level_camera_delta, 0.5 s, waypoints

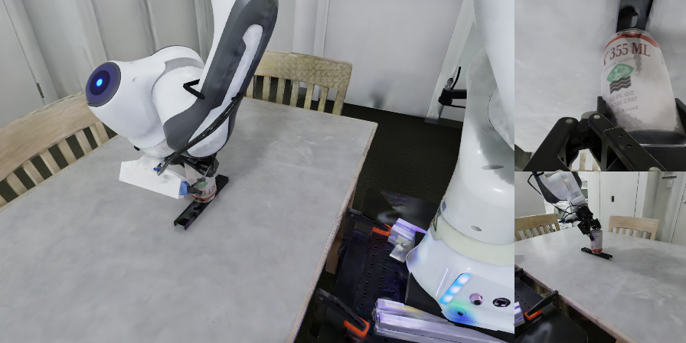R -133 460 644, 24 81 53, -91 0 42, 64. Camera 558, 0 59 81, 100 0 0

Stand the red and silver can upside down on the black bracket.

R503503495499500500524
